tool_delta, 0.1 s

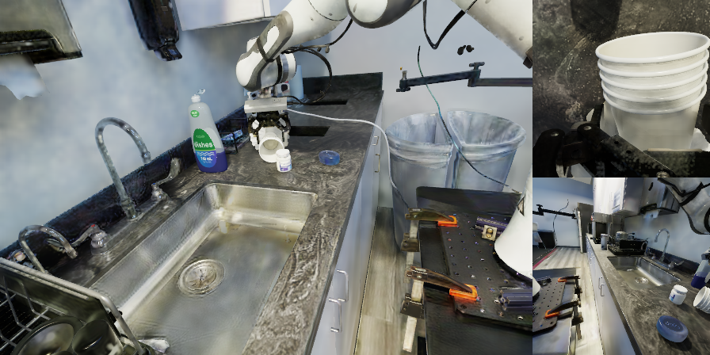R -33 368 969, -1 100 4, -99 -2 10, 88. Camera 569, -6 46 88, 99 14 0

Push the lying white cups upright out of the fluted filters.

R501513516499500505500
